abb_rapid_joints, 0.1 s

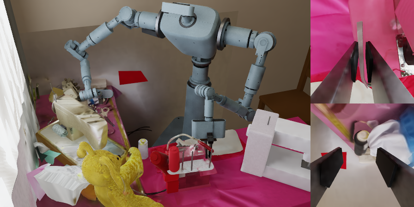R joints -11 45 30 -94 65 132 15, 183 -507 79, -70 -42 -58, 51 -86 1, 59. L joints 26 94 -50 -109 14 117 -65, 413 283 106, 33 19 -93, 52 -85 1, 11. Camera 1469 558 1132, -73 -39 -56, -47 88 0
T_ROB_R: MoveAbsJ [-10.6,44.6,29.9,-94.0,64.6,132.2,15.3], vmax, fine, tool0;
T_ROB_R: g_MoveTo 58.9;
T_ROB_L: MoveAbsJ [26.3,93.9,-49.7,-109.4,13.6,117.2,-65.0], vmax, fine, tool0;
T_ROB_L: g_MoveTo 11.5;

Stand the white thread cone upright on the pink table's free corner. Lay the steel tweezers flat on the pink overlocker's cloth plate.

T_ROB_R: g_MoveTo 57.2;
T_ROB_L: g_MoveTo 0.0;
